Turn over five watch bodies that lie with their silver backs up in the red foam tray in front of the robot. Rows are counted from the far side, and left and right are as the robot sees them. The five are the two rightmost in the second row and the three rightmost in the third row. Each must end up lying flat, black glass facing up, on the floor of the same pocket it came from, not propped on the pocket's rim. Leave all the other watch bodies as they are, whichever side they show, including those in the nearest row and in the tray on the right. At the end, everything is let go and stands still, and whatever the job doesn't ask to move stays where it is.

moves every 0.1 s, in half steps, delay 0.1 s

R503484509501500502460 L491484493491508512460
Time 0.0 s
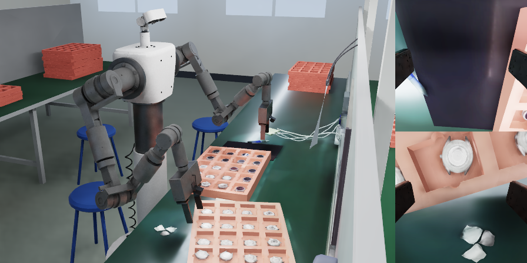C520 R500703584523597493465502406094e435686593 L592698781502600502467503406094e542672804

R506466517501500504460 L486466484482516521460
R515456531501500504477 L477452472478518523460
R518452538502500506492 L469450467478518523475
R513470523e542480491 L484468478488512513490
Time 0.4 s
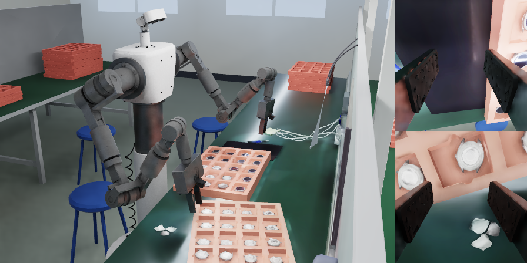C520 R501697590519598495465502406054e443684593 L587692777487599491457486411041e545668801

R507490502e506492487 L500490494e510492509
R498500494 L503496501e505496513
R499500496 L503498503
R499498496
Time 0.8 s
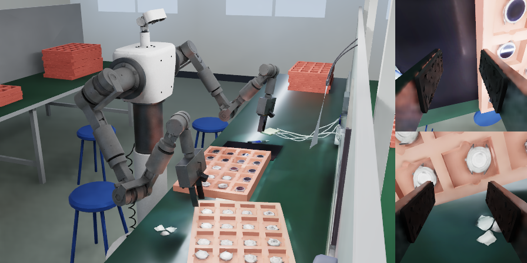C520 R503694592518598495465502406051e448682592 L585689775483598488455481413035e547666800

R499498496 L503498501
hold
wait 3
L497502491498502501500e499500498
L484508468494508506500e496502495
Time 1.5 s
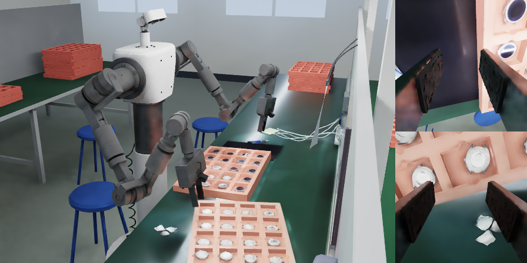C520 R503694592518598495465502406051e448682592 L585689775483598488455481413035e547666800

L466514442488516513500e494506494
L445518418481524518500e489510493
L424518402477528523500e487514492
L402512395472530529500e483514489
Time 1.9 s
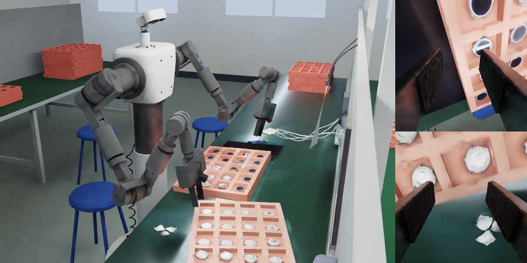C520 R503694592518598495465502406051e448682592 L577692761471594480446467423035e546667799

L388502396470528534500e483514487
L381490405471526538500e483514489
L378478416474526539500e485512488
L388470430478522538500e487510488
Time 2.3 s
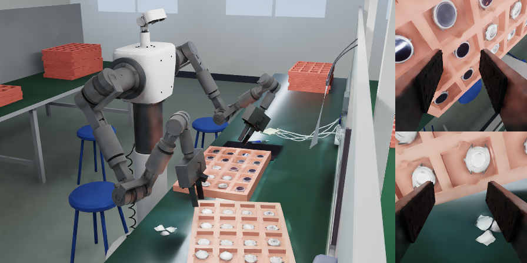C520 R503694592518598495465502406051e448682592 L553691739443577471444438445035e543670797

L405466449482518532500e488510490
L428470464486512526500e489508493
L460482483493506515500e495504498
L485492495498502505500e497502499
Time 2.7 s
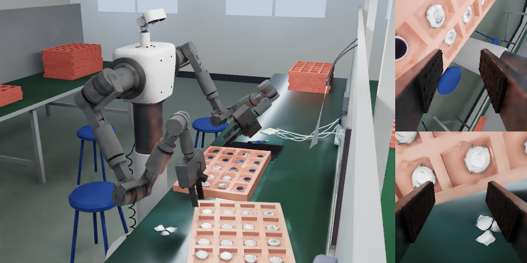C520 R503694592518598495465502406051e448682592 L535685729425559470454421459035e540672795

hold
hold
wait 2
R509502512e506500504
R530506542504498501500e523496515
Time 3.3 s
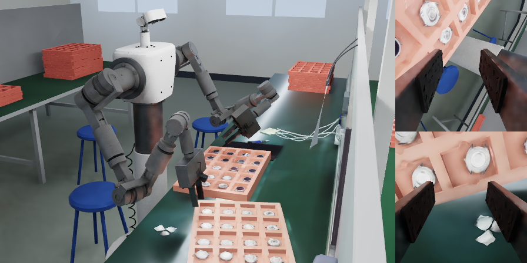C520 R503694592518598495465502406051e449681593 L534685729424558470455420460035e540672795

R556508584510496503500e542492529
R574508622512494504500e562484543
R580508650511494507500e575478554
R574508663507494508500e579472559
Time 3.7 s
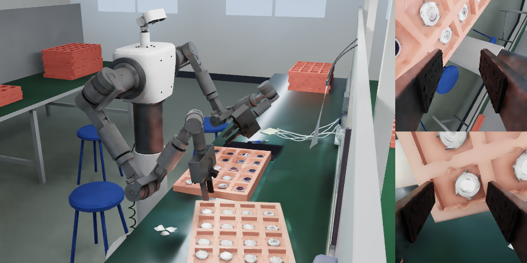C520 R514696612515599502466507406051e457679599 L534685729424558470455420460035e540672795

R563508669503494509500e578466563
R546510658499498509500e573464561
R532510635495502508500e563462556
R523510611492502507500e554464549
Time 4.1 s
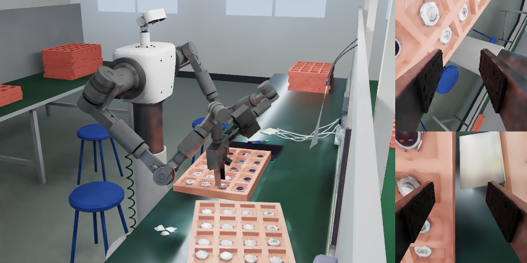C520 R526699646508600503466506406051e473673611 L534685729424558470455420460035e540672795

R513508578493502505500e538472535
R507504544e523482522
R504500518e508494510
hold
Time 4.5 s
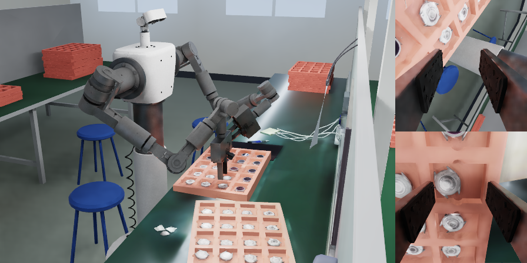C520 R529700660505600500465501406051e480668619 L534685729424558470455420460035e540672795

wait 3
R497516503e492508501
R495546508e479522501
R493552511e475524501
R496528506e487512500
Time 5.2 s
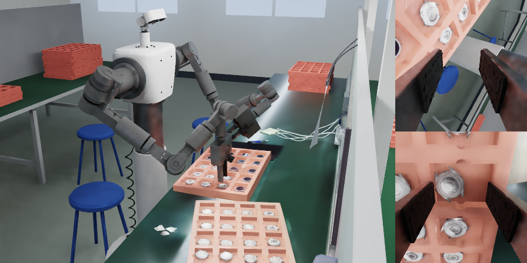C520 R529705662506600500465502406051e478669619 L534685729424558470455420460035e540672795

R498506501
hold
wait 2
R502514499e495504498
R505536496e485512495
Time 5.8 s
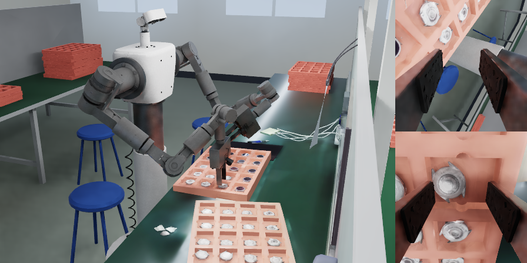C520 R528708662506600500466502406051e476671619 L534685729424558470455420460035e540672795

R504540492e483514493
R499522496e490508497
R500504500
R500500500
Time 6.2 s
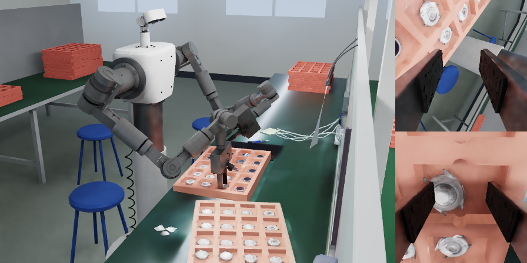C520 R529713661506600499465502406051e474673618 L534685729424558470455420460035e540672795

hold
hold
hold
R500502500
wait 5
R500502500
hold
hold
hold
hold
R499502498500502500494
R499502496500502500494
R498500494500500500491
R497500492500500500492
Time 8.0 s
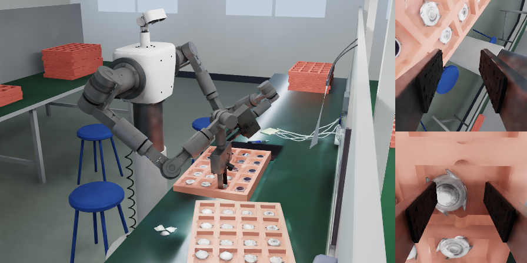C520 R529714661506600500465502406044e474673618 L534685729424558470455420460035e540672795

R497502492500500500490
R498502494501500502492
R498502494499500503490
R497502492498500501492
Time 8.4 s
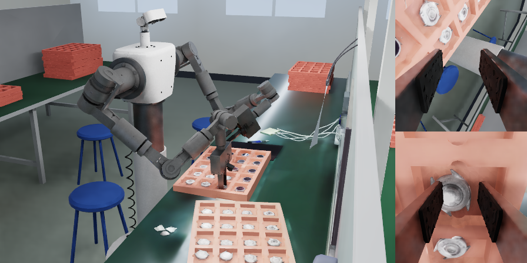C520 R529714661506600501465503406032e474673617 L534685729424558470455420460035e540672795

R497502492500500500490
R497500491500500500492
R497498492498500501491
R496500495498500501492
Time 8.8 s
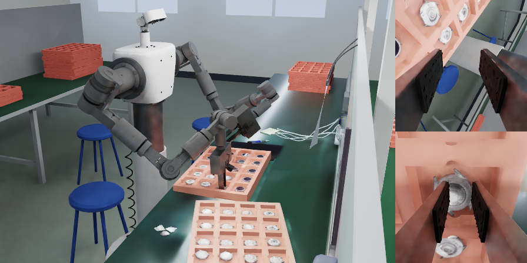C520 R529713659506600500465502406019e473673616 L534685729424558470455420460035e540672795

R498500494500500500492
R498502494500500500494
R497494499
R499486503
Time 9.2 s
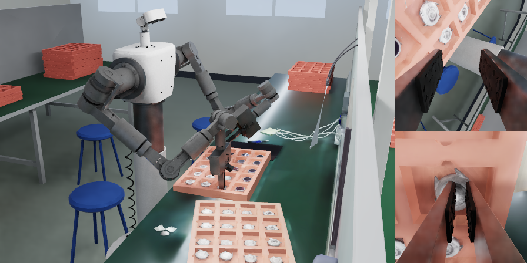C520 R528713658506600500465502406009e473673616 L534685729424558470455420460035e540672795

R502478512500500500519
R505472519500500500519
R504476518500500500529
R502480512500500500524
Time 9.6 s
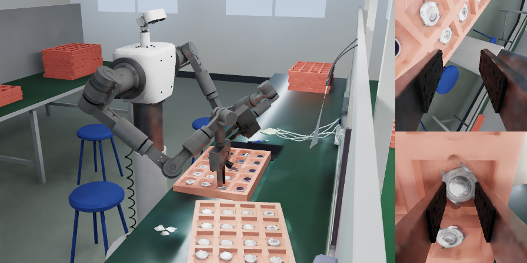C520 R528710660505600499465501406036e475672617 L534685729424558470455420460035e540672795

R500490506502500499507
hold
hold
hold
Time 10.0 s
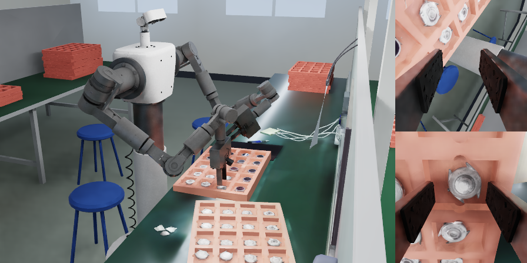C520 R528708661505600499465501406051e476671618 L534685729424558470455420460035e540672795

hold
R501508497
R501516497
R501520497
R501522497
R501518497
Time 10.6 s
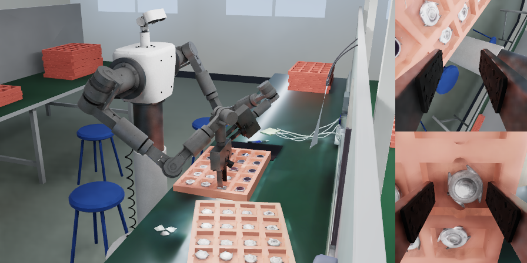C520 R529710661506600500465502406051e475672618 L534685729424558470455420460035e540672795

R502516499
R500512500
R500510500
R500506500
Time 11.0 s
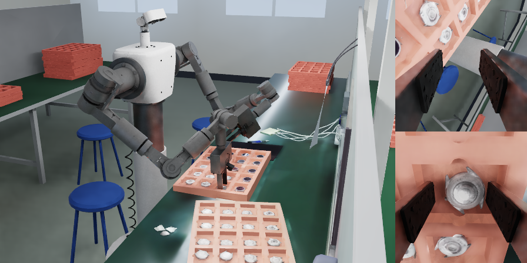C520 R529714661506600500465502406051e474673617 L534685729424558470455420460035e540672795

R500504500
R500502500500500500493
R500500500500500500493
R501500502500500500491
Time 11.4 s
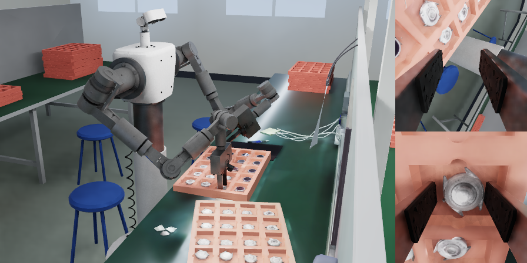C520 R529714661506600500465502406046e474673617 L534685729424558470455420460035e540672795

R501502502500500500492
R501502502500500500490
R501500504500500500491
R501494502500500500492
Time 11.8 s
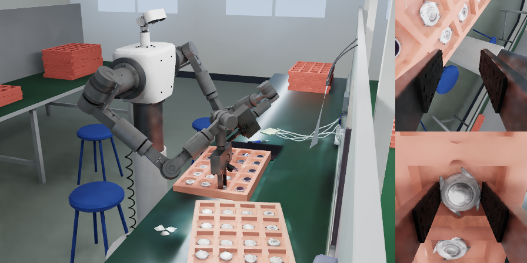C520 R529714661505600500465501407040e474673617 L534685729424558470455420460035e540672795

R501486502500500500492
R498478501500500500514
R499472503500500500514
R501474502
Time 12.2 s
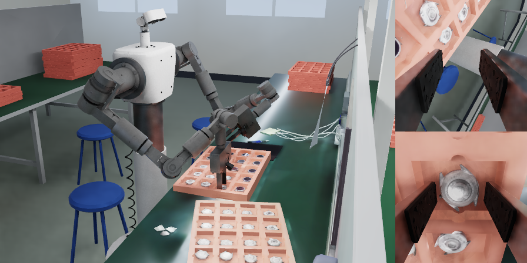C520 R528712661505600499465501406050e475672618 L534685729424558470455420460035e540672795

R498480501
R498490501
hold
hold
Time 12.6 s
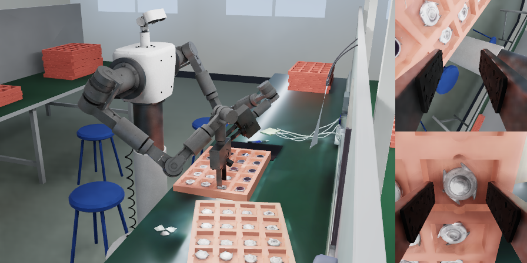C520 R528709661505600499465501406051e476671618 L534685729424558470455420460035e540672795

hold
R501506497
R502512495
R501514497
R502516499
R500514500
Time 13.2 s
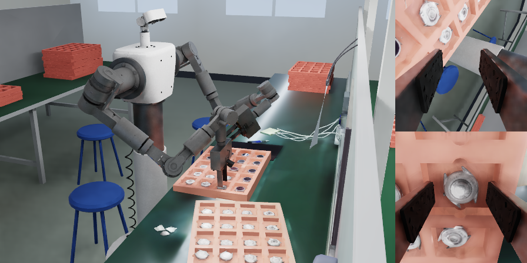C520 R529710661505600500465502407051e476672618 L534685729424558470455420460035e540672795

R499514498
R502514499
R502514499
R500512500
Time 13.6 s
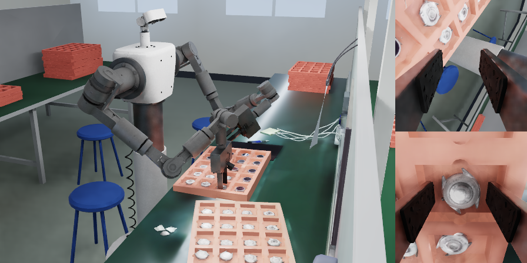C520 R529713661505600500465502407051e475673618 L534685729424558470455420460035e540672795

R500512500
R500508500
R500506500
R500504500500500500483
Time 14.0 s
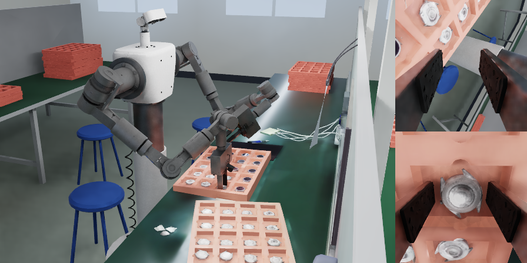C520 R529715661505600500465502407051e474673618 L534685729424558470455420460035e540672795

R500500500500500500483
R499500498500500500493
R500500500500500500494
R500500500500500500494
R500488500500500500504
R500476500
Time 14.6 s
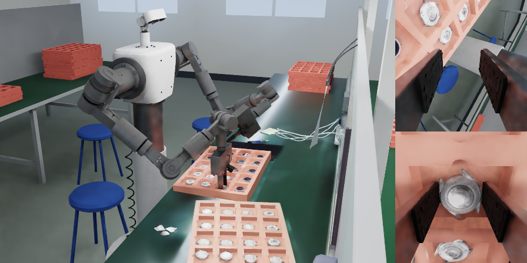C520 R529715661505600500464501407041e474673618 L534685729424558470455420460035e540672795

R498452501
R496432501
R499456503
R501488502
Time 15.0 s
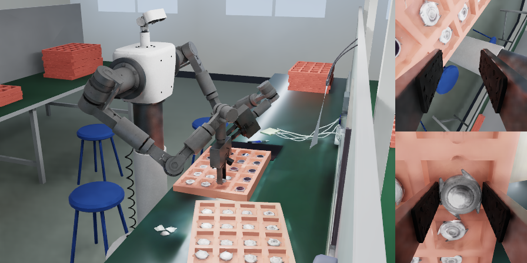C520 R529706661505600499465501407041e477670618 L534685729424558470455420460035e540672795

hold
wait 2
R505500515501494496500e499502503
R518498555504478482500e497504514
R529494609507458468500e495508527
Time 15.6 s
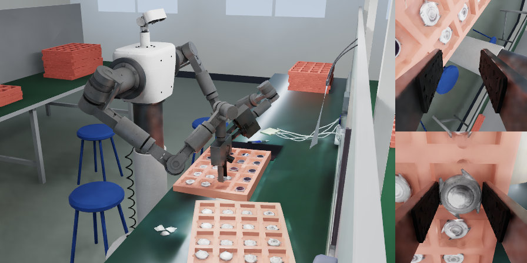C520 R530704664509600500468503405041e478670620 L534685729424558470455420460035e540672795

R527486658511444460500e493510539
R512470691515436454500e490510544
R485458705517434453500e488510545
R464452688517440458500e488510538
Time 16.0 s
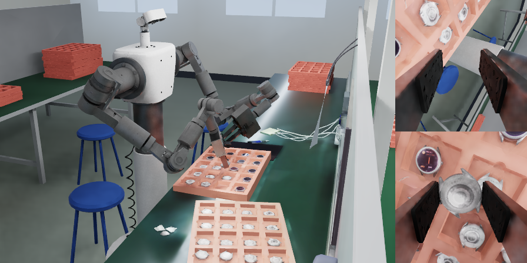C520 R534700699535592519514515402041e477672627 L534685729424558470455420460035e540672795

R457454652516450467500e489508529
R466470595510468480500e494504519
R485490535504490492500e498502507
R496498506
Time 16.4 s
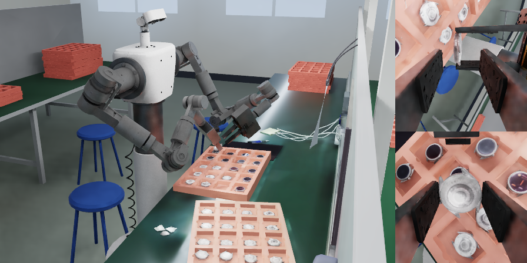C520 R527692726544581539546517413041e475673633 L534685729424558470455420460035e540672795

hold
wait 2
L478520491e482514498
L436554476e445542494
L425558476e437546495
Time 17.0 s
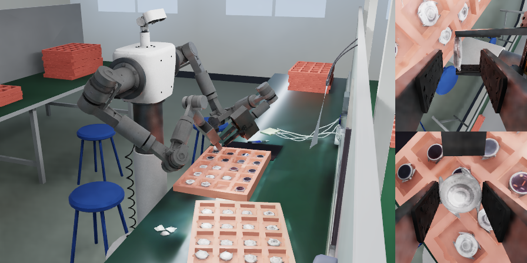C520 R526692726545580539546517413041e475673633 L530688728424558470455420460035e538674795

L460528489e467522497
L490506497
hold
hold
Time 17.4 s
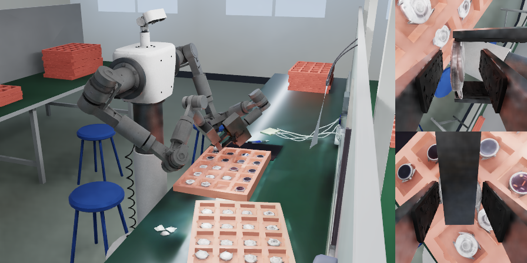C520 R526692726545580539546517413041e475673633 L523694725424557470456420460035e530679794

hold
L500500500500502500473
L500500500500500500473
L500500500500500500491
hold
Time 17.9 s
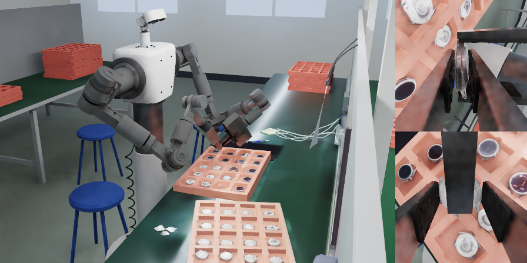C520 R526692726545580539546517413041e475673633 L523694726424558471455420460011e530679794

hold
hold
R500500500500500500518 L500500500500500500504
R500500500500500500518
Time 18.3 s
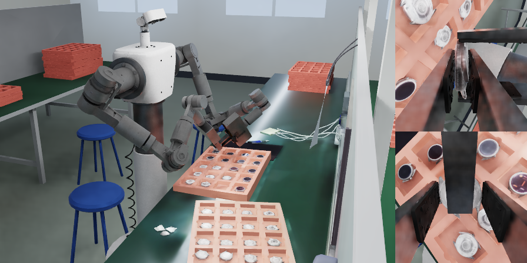C520 R526692726545580539546517413047e475673633 L523694725424558470455420460010e530679794

R500500500500500500506
hold
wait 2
L500500500466526487500
L500500500431552474500
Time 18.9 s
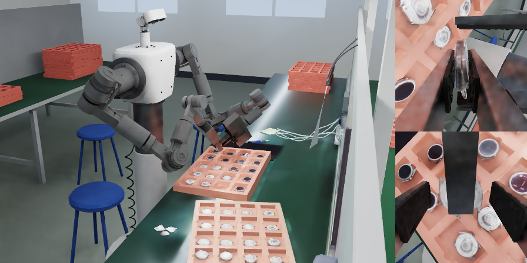C520 R526692726545580539546517413059e475673633 L523694725424557470452419467010e531679794

L500500500423558470500
L500500500423556470500
L500500500423556470500
L501500502426558471500
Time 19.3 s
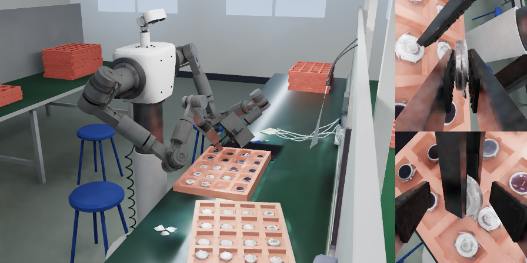C520 R526692726545580539546517413059e475673633 L523694725424557470436434538010e532679796

L501500502426558471500
L500500500423556470500
L500500500423556470500
L500500500425558470500
